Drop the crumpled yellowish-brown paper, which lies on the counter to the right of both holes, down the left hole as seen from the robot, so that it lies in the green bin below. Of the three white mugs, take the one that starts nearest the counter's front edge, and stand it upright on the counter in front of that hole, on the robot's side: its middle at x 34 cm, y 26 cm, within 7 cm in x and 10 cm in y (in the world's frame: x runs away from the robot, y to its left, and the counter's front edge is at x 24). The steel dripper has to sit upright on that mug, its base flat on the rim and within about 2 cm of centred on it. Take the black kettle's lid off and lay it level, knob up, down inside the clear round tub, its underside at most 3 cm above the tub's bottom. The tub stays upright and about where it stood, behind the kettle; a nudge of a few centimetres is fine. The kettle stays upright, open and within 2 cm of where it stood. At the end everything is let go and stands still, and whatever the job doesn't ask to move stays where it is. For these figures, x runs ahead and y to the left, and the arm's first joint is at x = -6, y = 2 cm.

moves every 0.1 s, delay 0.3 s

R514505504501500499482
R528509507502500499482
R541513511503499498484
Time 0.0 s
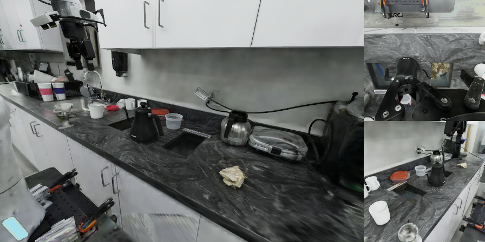C520 R399510405508599510416501554088e370449282

R537511509503499498494
R540511510503498498500
R542511511503498497500
R548512512503498497500
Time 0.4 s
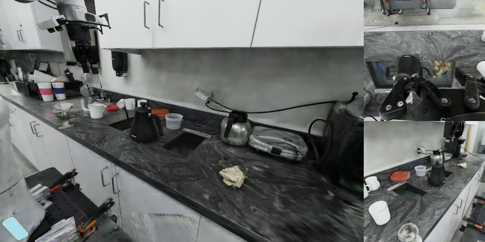C520 R404512407508599511416500555069e370449283

R538510509502498497500
R539511509502498497500
R541511510503498497500
R547512512504498496500
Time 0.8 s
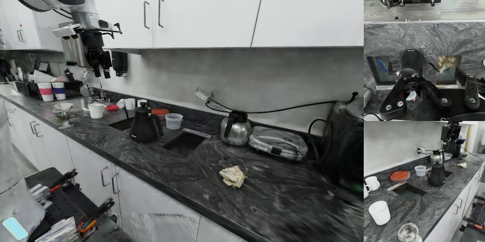C520 R415515410509599514416499554069e372447286

R538509508503498497500
R540511509502498497500
R542511510503497497500
R545511511503497496500
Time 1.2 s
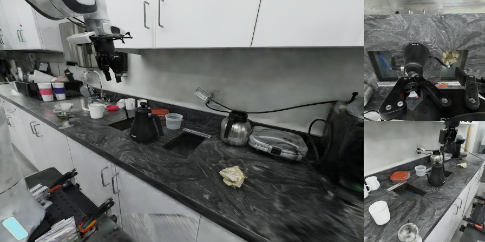C520 R425519412510598517416499554069e374445290

R538510508502498497500
R535509507502498497500
R530506507502498497500
R529504507502498496500
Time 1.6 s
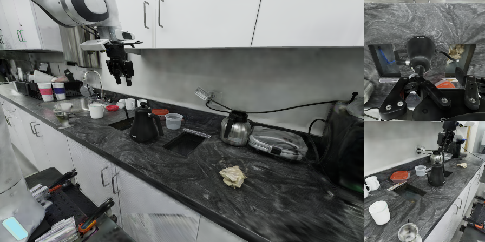C520 R436522415511597520415498553069e377444294

R527503506501498497500
R524502506501498497500
R521501505501498497500
R520500505501498497500
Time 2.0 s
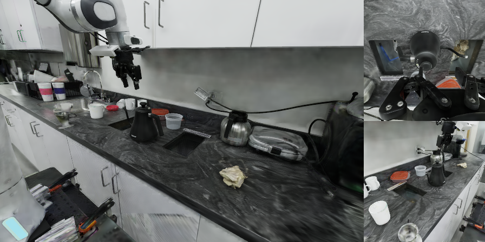C520 R442525417512597522415498553069e379442298

R519499505501498497500
R519498505501499497500
R519498505
R517497504
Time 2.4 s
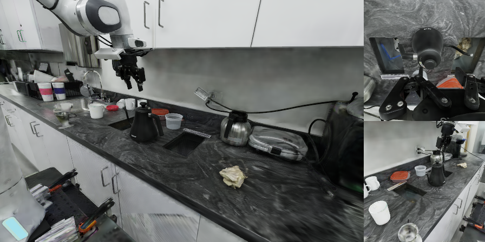C520 R446527418512597523415498552069e381442300

R514497503
R512496503
R511496503500498498500
R510495502500498498500
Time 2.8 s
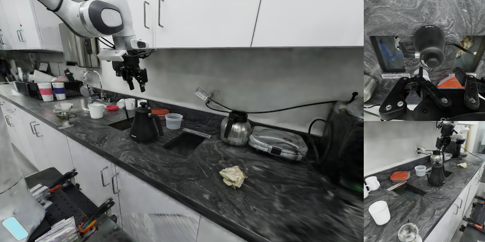C520 R448528418513596524415498553069e382442301

R510495502
R509496502
R506498501
R503499501
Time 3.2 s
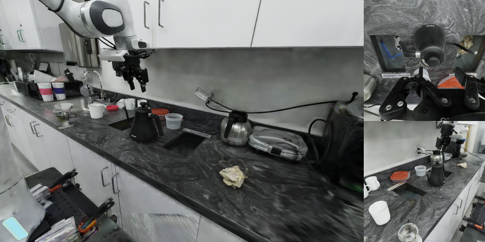C520 R449527418513596524415498552069e382441302

hold
hold
hold
hold
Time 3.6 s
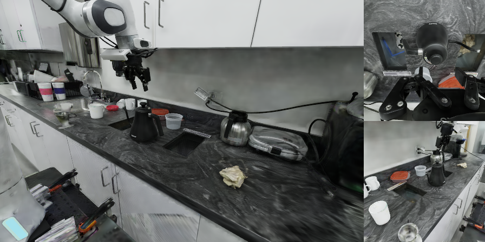C520 R451527419514596524414499551069e382441303

R500515503
R500527506
R500532506
R500535505
R499531505
R498526504
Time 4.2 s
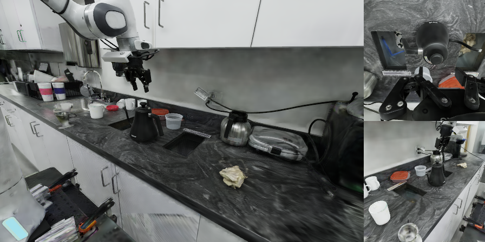C520 R452529420514596524414499551069e383441304

R497520503
R497517501
R497514501
R497513500
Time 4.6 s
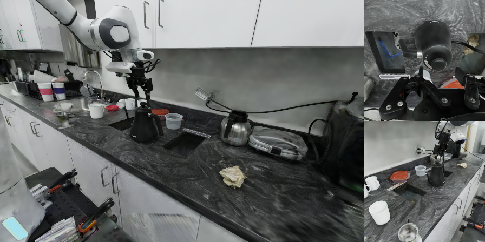C520 R453539422513596524414499551069e387440309

R496513500
R496513500
R496513500
R496510499
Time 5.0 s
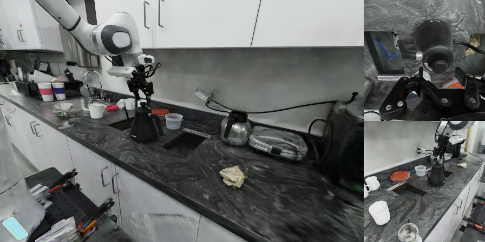C520 R454541423513596524414499551069e388440311

R496507499
R496504498
R496503498
R496503498
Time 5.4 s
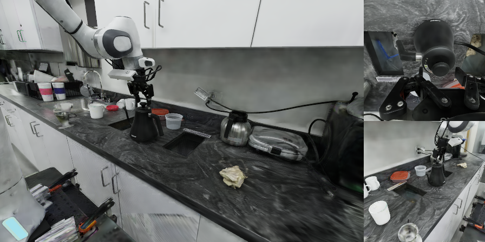C520 R454544424513596524414499551069e389440313

R495503497
R496502497
R496501497
R498500498
R499498498
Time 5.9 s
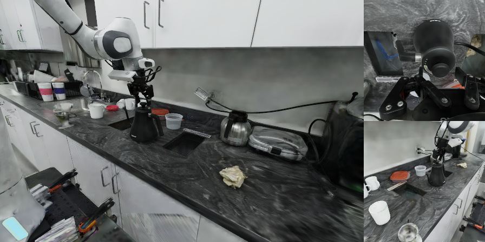C520 R454545424513596524414500551069e389440313

R499498498
R499498498
R499498499
hold
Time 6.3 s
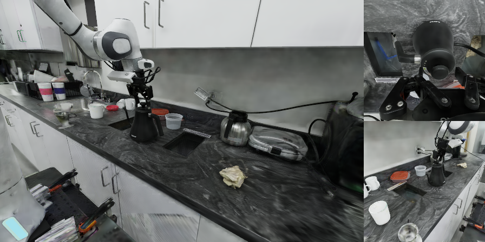C520 R453546423513596524414500551069e389440313

hold
hold
hold
hold
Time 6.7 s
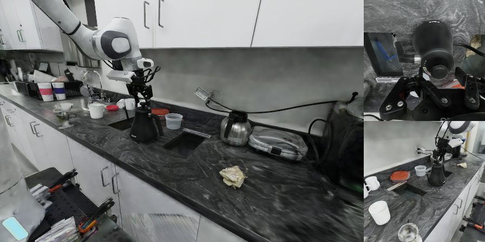C520 R453545423514596524414499551069e388440312

R501501500500500500460
R501501500500500500460
R501501500500500500460
R501500500500500500467
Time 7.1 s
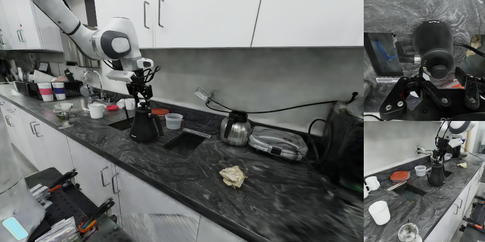C520 R453545423514596524414499552067e388440312

R501500500500500500477
R501500500500500500486
R501500500500500500488
R501500500500500500488
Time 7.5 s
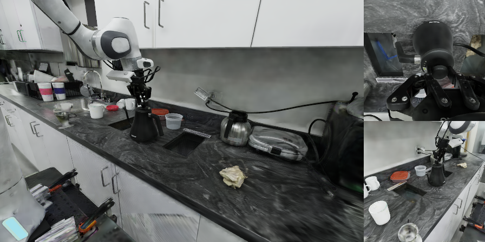C520 R453545423514596524414499552038e388440312

R501500500500500500488
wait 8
R500494500
R500489501
R500476502501500499490
R501463502502500498490
R510465513507500496490
R519472523510500494490
R524484529512499493490
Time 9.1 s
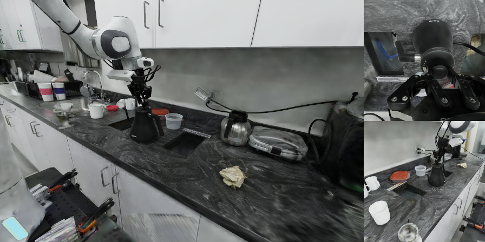C520 R453543423515596525414500552037e388440312

R528497534512499493490
R531506538512499493490
R534511541512498493490
R527510533508498494490
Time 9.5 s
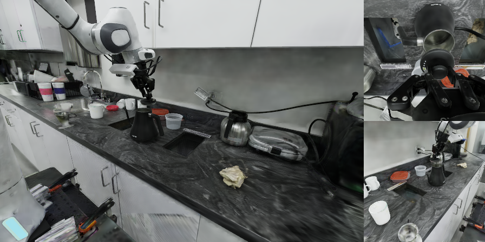C520 R459535429521592535415499553037e387440311

R527513533505497496490
R528514535503497497490
R532516539502497498490
R527514534
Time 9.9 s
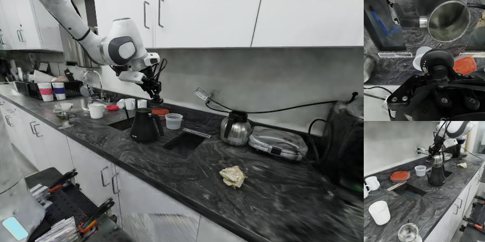C520 R467538437527586544415499553037e393440318

R528517536
R528519537
R529520539502498499490
R525517534
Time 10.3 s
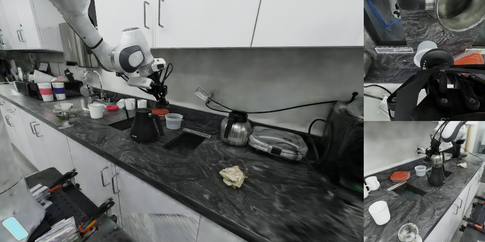C520 R474542444528585545415500553037e399442328

R523516532
R521514529
R518511527
R516509525
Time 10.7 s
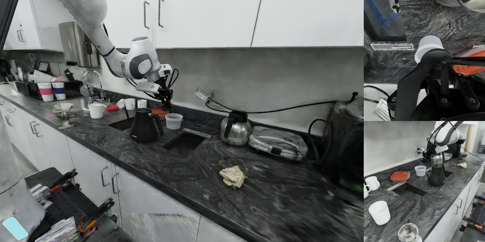C520 R481548451529584546415500552037e406445337

R513507522
R511505520502499500490
R509504518
R508504517
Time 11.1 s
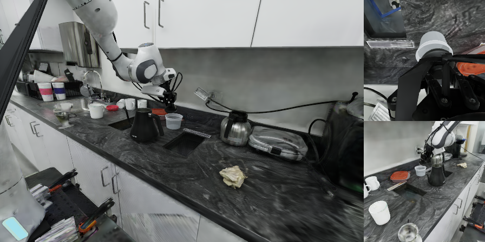C520 R486552456529584546415500552037e410448343

R507504516
R507504516
R505502515
R503501513
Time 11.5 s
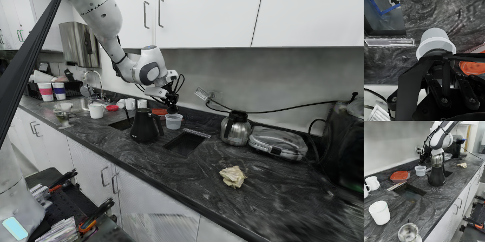C520 R488554459529584546415500553037e412450346

R501500511
R500499509
R500498509
R500498509
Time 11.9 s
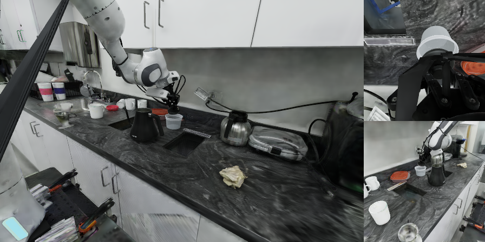C520 R490555460529584546415500553037e413451347

R499499508
R499500506
R498501504
R499500502
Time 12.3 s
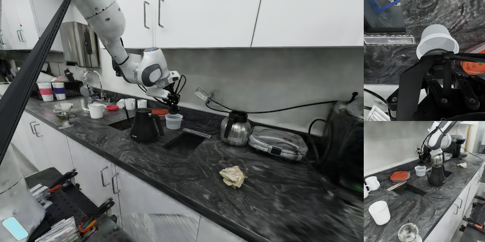C520 R490554462529583547415500552037e414452348

hold
hold
hold
hold
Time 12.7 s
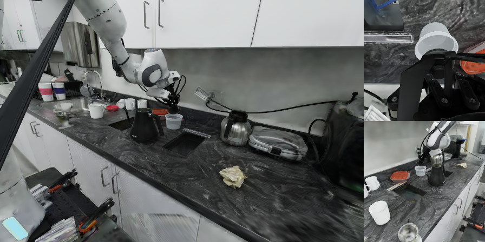C520 R490555463528583548414500552037e414452349

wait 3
R501515500496500502490
R502529502491500505490
R503542504487500507490
R505546506486500508490
R506536507489500506490
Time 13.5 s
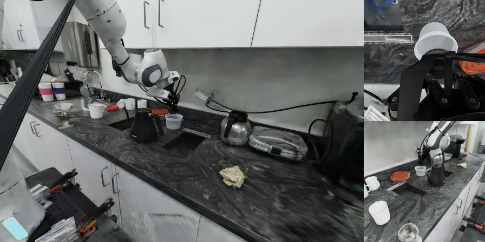C520 R490556463528584547414500551037e415453349

R507532506490501505490
R506527504490501505490
R505525502490501504490
R505517501492501503490
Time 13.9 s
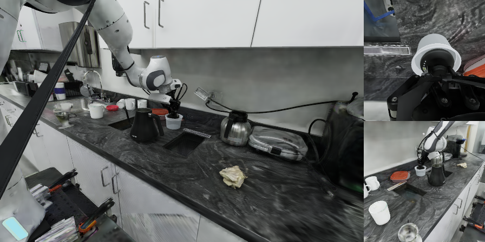C520 R490567464521590538414499551037e418457355

R505515500493501502490
R504514499493501502490
R504513498493501502490
R504513497493501502490
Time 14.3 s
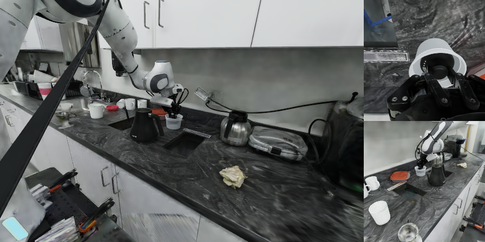C520 R490574465517593533414498550037e420461359

R504512497493502502490
R504512497493502502490
R505512497493502501490
R504509497494502501490
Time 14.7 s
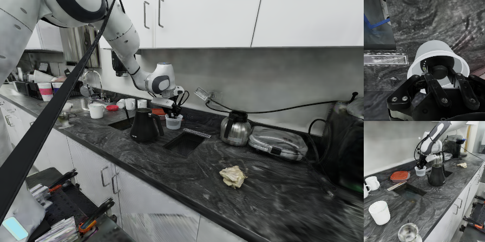C520 R490577466515594530413498550037e421464361

R504506496495502500490
R504504496496502500490
R503502495496502500490
R503501495496502500490
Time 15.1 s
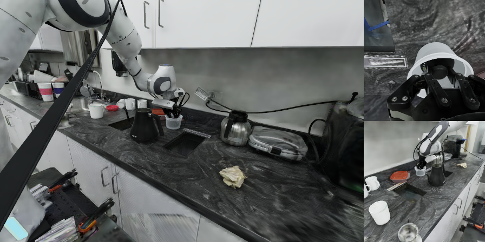C520 R490580466513595527413498550037e422465363

R503501494496502500490
R503501495497502500490
R502501497
R501501498
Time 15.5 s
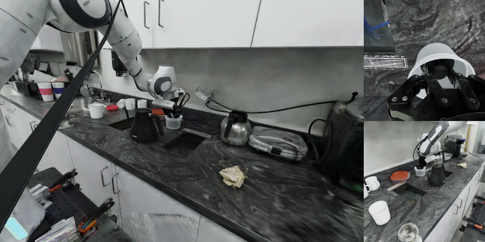C520 R491580466513596525413499550037e423466363

R501501499
hold
hold
hold
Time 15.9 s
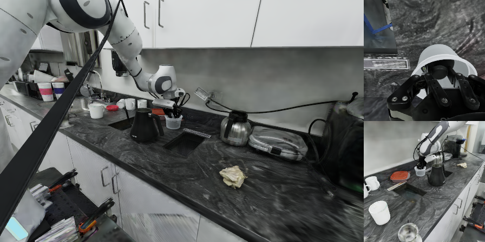C520 R491580465514596524414500551037e423466363

hold
R500500500500500500515
R500500500500500500515
R500500500500500500515
R500500500500500500507
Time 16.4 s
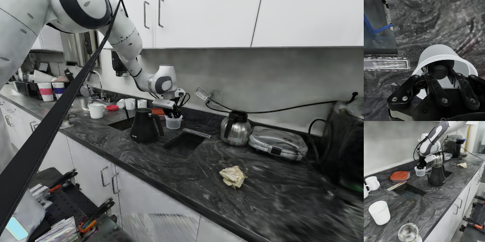C520 R491580465514596523414500551037e423466363

hold
hold
hold
hold
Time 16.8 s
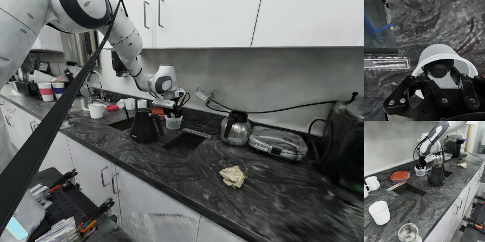C520 R491580465514596524414500551052e423466363

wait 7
R499483499506500497500
R498466497511500494500
R498451491515500491500
R496441482517500490500
R499440463516500491500
R503443447514499492500
R506454439510499494536
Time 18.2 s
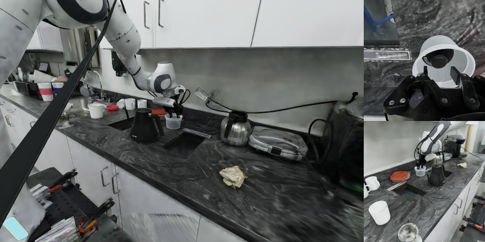C520 R493573467519593532414500552052e421463360

R507464437507500495536
R506471441505500496533
R506479444502501499524
R507485445499502500516
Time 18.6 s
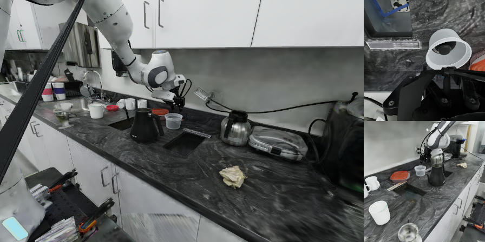C520 R497558457526587543415499553059e417453348

R509488444497503502507
R508491444495503503500
R509491444495503504500
R509491444495503504500
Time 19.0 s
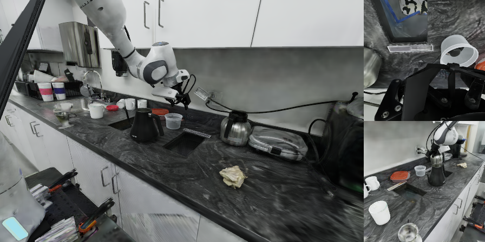C520 R501552442528586543417499556088e414448339

R510492445495503504500
R511493445494502504500
R512494446494502503500
R513496446494502503500
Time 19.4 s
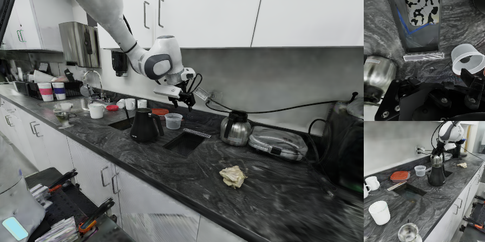C520 R506550428526589537420499560088e412446334

R514497447494502503500
R515498448494502503500
R516499449495503504500
R518499451495503504500
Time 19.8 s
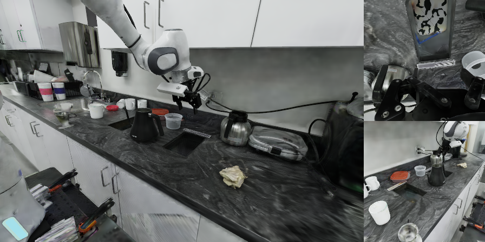C520 R512550412523593529424499565088e410444329

R520499453495503505500
R522499455495503505500
R524501457496503505500
R526503459496503505500
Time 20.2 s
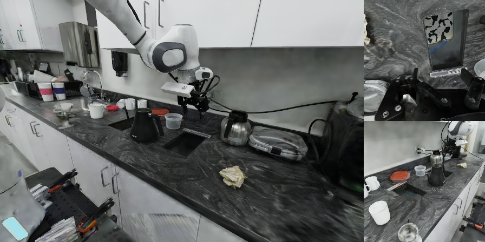C520 R517550399521595523427499569088e411444327

R529506460496503505500
R530508461495503505500
R531509462495503505500
R532509462495503505500
